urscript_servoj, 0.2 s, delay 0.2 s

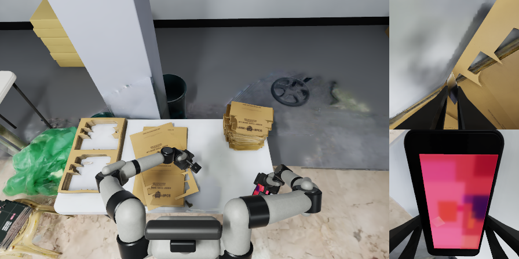R joints -52 64 -87 -74 -53 -32 -23, 299 -404 50, -1 -1 -100, 53 85 -1, 80. L joints -48 32 -73 -92 -24 10 -60, 412 18 96, -3 -18 -98, -75 65 -10, 13. Camera -81 -35 1260, 53 1 -85, -1 -100 -1
servoj([-0.8990, 1.1182, -1.5112, -1.2903, -0.9240, -0.5507, -0.3985]) # right
rq_move(28) # right
servoj([-0.8330, 0.5543, -1.2735, -1.6097, -0.4152, 0.1736, -1.0420]) # left
rq_move(218) # left

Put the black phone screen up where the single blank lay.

servoj([-0.8610, 1.1009, -1.5005, -1.2531, -0.9714, -0.5439, -0.3544]) # right
rq_move(60) # right
servoj([-0.8158, 0.4705, -1.2705, -1.5946, -0.4203, 0.2863, -1.0538]) # left
rq_move(255) # left
